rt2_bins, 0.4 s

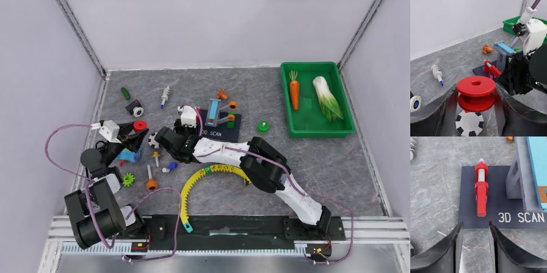R 364 122 80, 92 -14 -36, -15 -99 -2, 30. L 300 279 204, 77 -62 15, -63 -78 0, 43. Camera -149 24 948, 48 4 -88, 1 -100 -4

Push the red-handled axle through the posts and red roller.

0 128 125 117 124 125 129 162 128 128 128 128 128 128 165
